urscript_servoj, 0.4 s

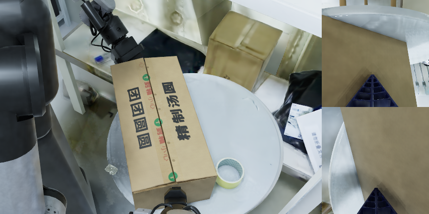R joints 2 -20 -14 -83 -62 77 79, 260 -246 83, 16 59 -79, 21 77 61, 0. L joints -19 56 -56 -67 -26 -34 -145, 318 218 90, 34 -65 -68, 90 44 2, 0. Camera 111 -539 958, 20 56 -80, 94 -34 0
servoj([0.0391, -0.3490, -0.2457, -1.4429, -1.0869, 1.3369, 1.3830]) # right
rq_move(255) # right
servoj([-0.3297, 0.9735, -0.9787, -1.1740, -0.4617, -0.5849, -2.5309]) # left
rq_move(255) # left

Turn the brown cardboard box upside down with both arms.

servoj([0.1240, -0.3760, -0.2104, -1.5985, -1.1527, 1.2957, 1.2821]) # right
servoj([-0.3173, 1.0673, -1.0070, -1.3447, -0.3917, -0.5114, -2.3088]) # left
